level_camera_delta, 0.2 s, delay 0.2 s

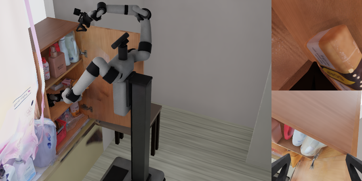R -397 954 2192, -73 62 28, 6 -36 93, 89. L -703 1511 2010, -75 65 13, 46 65 -60, 0. Camera 1545, 0 56 83, 100 0 0

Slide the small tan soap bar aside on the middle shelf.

R500500500500500500499 L546509492499498498500
